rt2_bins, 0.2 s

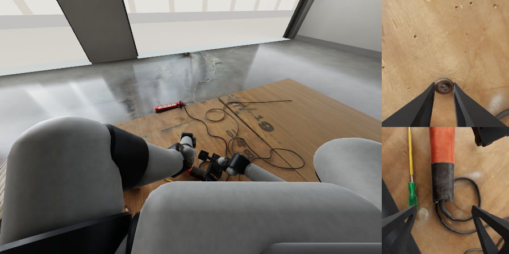R 349 -49 136, 19 37 -91, 90 -43 1, 90. L 525 74 23, 24 -2 -97, -8 -100 1, 29. Base. Camera 60 58 780, 69 -1 -73, 0 -100 2

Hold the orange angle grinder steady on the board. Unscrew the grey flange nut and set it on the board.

0 128 128 128 128 128 128 0 128 128 127 128 128 128 255 128 128 128
